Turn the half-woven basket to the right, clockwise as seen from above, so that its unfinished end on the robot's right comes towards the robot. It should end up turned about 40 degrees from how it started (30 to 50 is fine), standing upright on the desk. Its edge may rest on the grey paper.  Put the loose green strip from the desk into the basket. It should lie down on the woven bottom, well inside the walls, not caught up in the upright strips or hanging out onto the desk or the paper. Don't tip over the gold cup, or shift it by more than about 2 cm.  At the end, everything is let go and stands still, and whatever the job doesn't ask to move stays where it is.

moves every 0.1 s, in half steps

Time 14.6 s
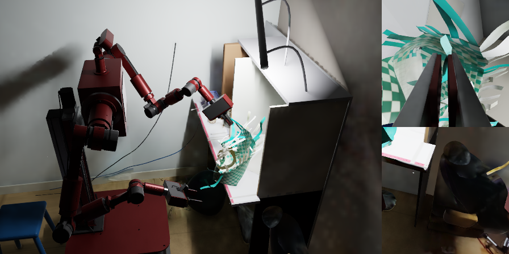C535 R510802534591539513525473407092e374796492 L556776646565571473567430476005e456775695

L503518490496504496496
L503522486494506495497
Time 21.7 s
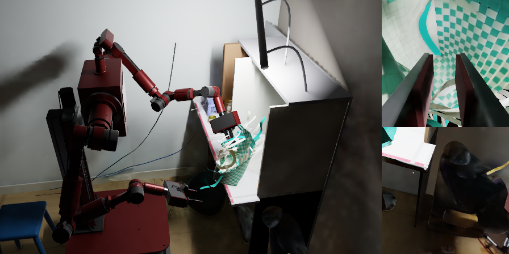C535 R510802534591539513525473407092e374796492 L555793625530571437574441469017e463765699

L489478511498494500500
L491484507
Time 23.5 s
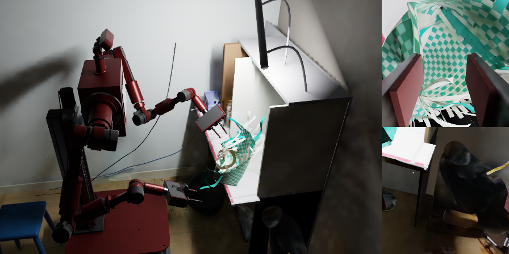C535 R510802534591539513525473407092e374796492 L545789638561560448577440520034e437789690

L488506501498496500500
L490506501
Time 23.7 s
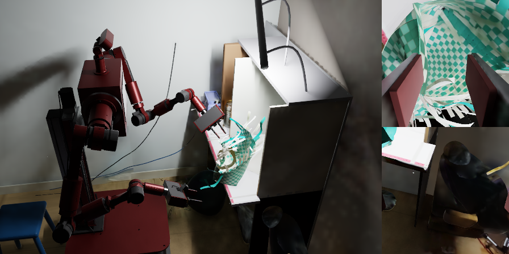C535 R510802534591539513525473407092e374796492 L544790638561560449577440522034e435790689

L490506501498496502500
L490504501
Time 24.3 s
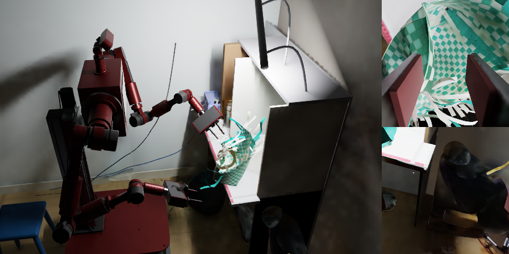C535 R510802534591539513525473407092e374796492 L541791638562560449577441524034e432792688

L494504499
L494502499
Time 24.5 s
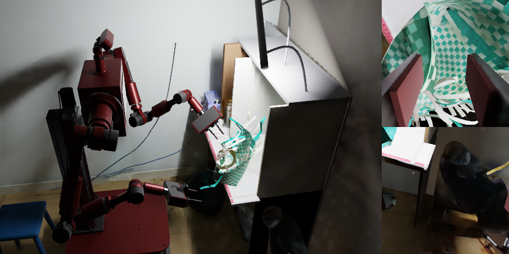C535 R510802534591539513525473407092e374796492 L541791638562560449577441524034e432792688

L496502500
L496502498
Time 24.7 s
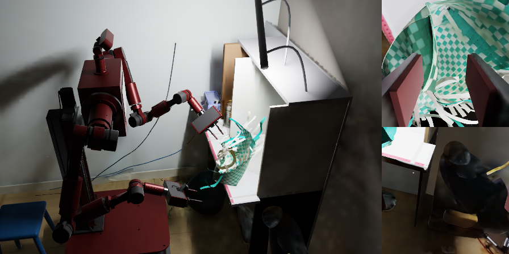C535 R510802534591539513525473407092e374796492 L540791638562560449577441524034e431792688

L494504497
L494504499
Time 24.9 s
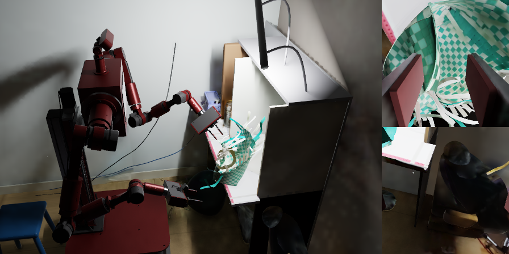C535 R510802534591539513525473407092e374796492 L540792638562560449577441523034e431792688

L496502500
L496502500
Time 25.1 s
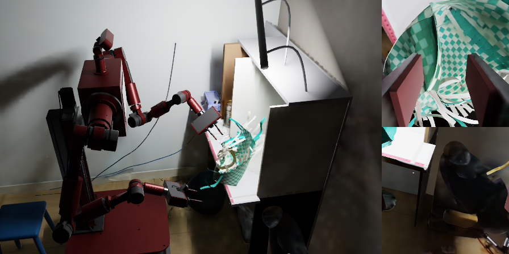C535 R510802534591539513525473407092e374796492 L540792638562560449577440524034e431793688

L494504499
L494504499
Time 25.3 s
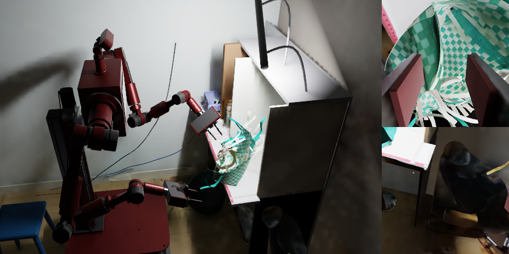C535 R510802534591539513525473407092e374796492 L539792638562560449577441524034e430793688

hold
hold
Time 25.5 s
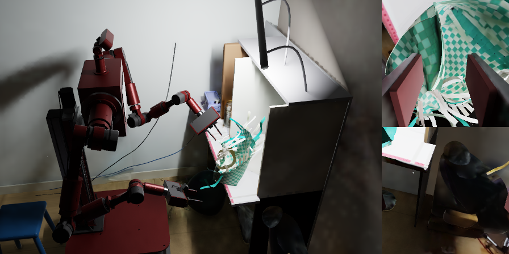C535 R510802534591539513525473407092e374796492 L539792638562560449577441524034e430793688

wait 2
L507508495500498500500
L513514489
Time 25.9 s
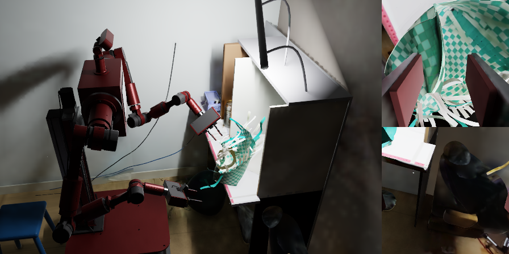C535 R510802534591539513525473407092e374796492 L539793637562560450577441524034e430793688

L515516487
L511512491
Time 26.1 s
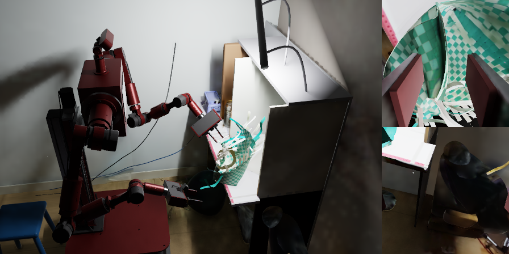C535 R510802534591539513525473407092e374796492 L541796636562560450577441524034e430793687

L511510493
L511510491
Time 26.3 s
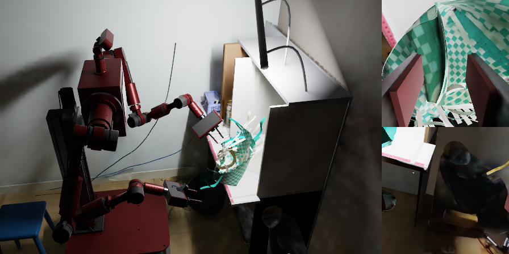C535 R510802534591539513525473407092e374796492 L542797635562560450577441524034e430793687

L511510491
L509508493
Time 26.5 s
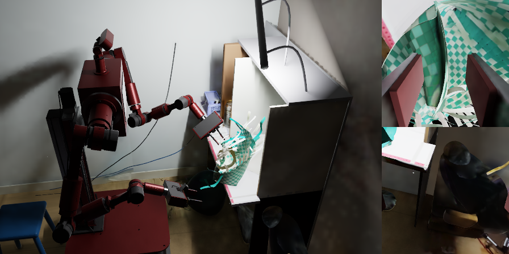C535 R510802534591539513525473407092e374796492 L543798634562560450577441524034e430792687

L509508495
L509508495
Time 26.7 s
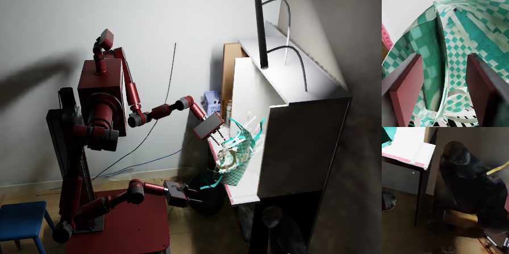C535 R510802534591539513525473407092e374796492 L544799634562560450577441524034e431792687

L507506495
L505504494
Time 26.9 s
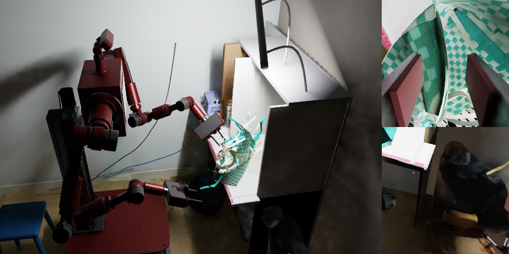C535 R510802534591539513525473407092e374796492 L544799633562560450577441524034e431792687

L504502496
L504504496
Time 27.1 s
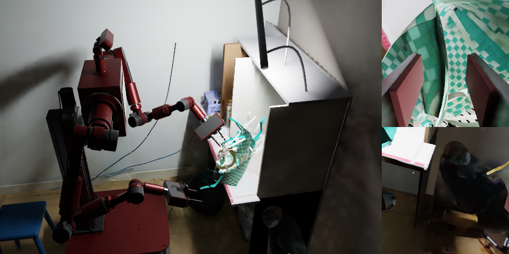C535 R510802534591539513525473407092e374796492 L545800633562560450577441524034e431792687

L504504496
L504504496
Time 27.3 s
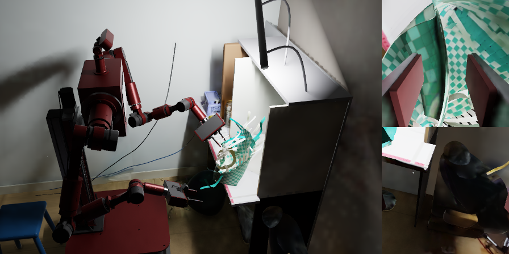C535 R510802534591539513525473407092e374796492 L545800632562560450577441524034e431791686

L504504496
L504504498
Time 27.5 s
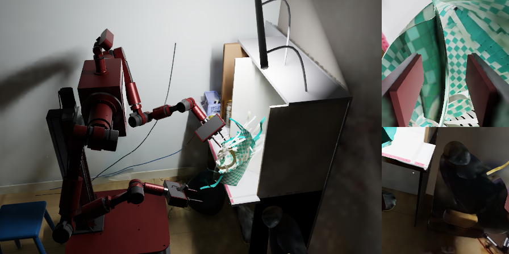C535 R510802534591539513525473407092e374796492 L546800632562560450577441524034e432791686

L504502498
L502502496
